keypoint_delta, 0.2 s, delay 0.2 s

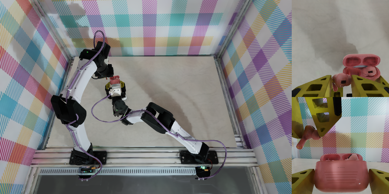R -194 783 548, -15 -19 97, 99 2 16, 60. L -231 729 565, -1 94 33, 99 -4 15, 22. Camera 942, -1 87 50, 100 1 0

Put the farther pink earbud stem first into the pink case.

R482528493526503501445498492 L494498505490497508500497505
